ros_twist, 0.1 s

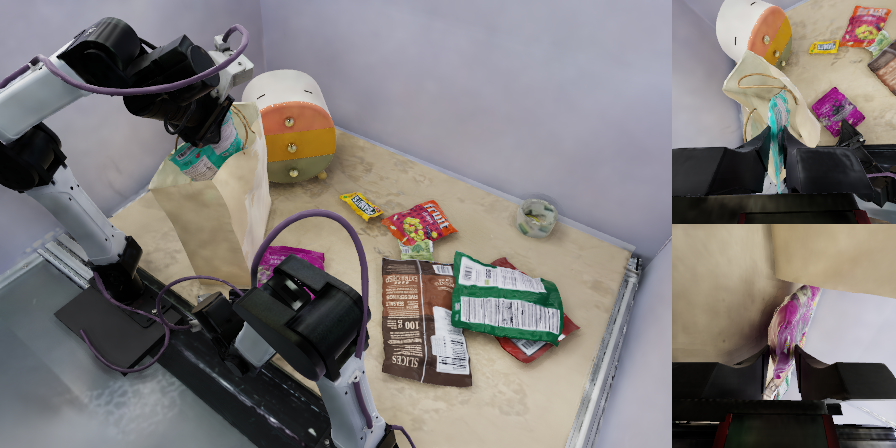R 165 25 43, 76 44 -48, 41 24 88, 38. L 220 182 360, 77 12 -63, -12 -94 -33, 15. Camera -184 -364 819, 56 39 -73, 58 -82 0

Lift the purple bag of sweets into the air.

right_twist: {linear: {x: 0.000, y: 0.000, z: 0.000}, angular: {x: 0.03, y: 0.03, z: 0.01}}
right_gripper: {position: 0.022}
left_twist: {linear: {x: 0.031, y: 0.031, z: -0.091}, angular: {x: -0.07, y: -0.06, z: 0.37}}
left_gripper: {position: 0.000}
